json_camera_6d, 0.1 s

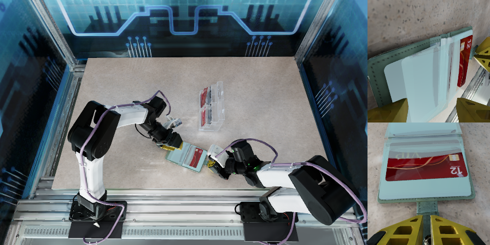R 108 164 967, -67 5 74, 43 -78 45, 5. L -31 104 985, 64 63 43, 63 -11 -77, 45. Camera 933, -1 -51 -86
{"right": {"position": [0.108, 0.164, 0.967], "rotation": [-0.601, -0.622, -0.503, 0.434, -0.782, 0.448], "gripper": 0.005}, "left": {"position": [-0.031, 0.104, 0.985], "rotation": [0.436, -0.767, 0.471, 0.630, -0.114, -0.768], "gripper": 0.045}}

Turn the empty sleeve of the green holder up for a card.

{"right": {"position": [0.108, 0.164, 0.967], "rotation": [-0.601, -0.622, -0.502, 0.434, -0.781, 0.448], "gripper": 0.005}, "left": {"position": [-0.030, 0.105, 0.983], "rotation": [0.437, -0.766, 0.471, 0.630, -0.113, -0.768], "gripper": 0.044}}
